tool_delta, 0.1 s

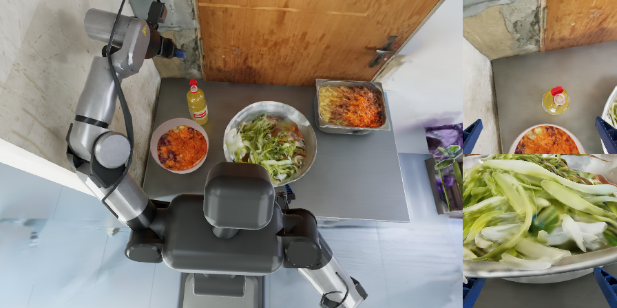R 206 1105 262, -7 27 96, 100 0 7, 101. L -202 655 590, 13 82 56, 98 -1 -21, 101. Camera 1164, 1 94 34, 100 -1 0

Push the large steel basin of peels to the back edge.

R507503515500501500500
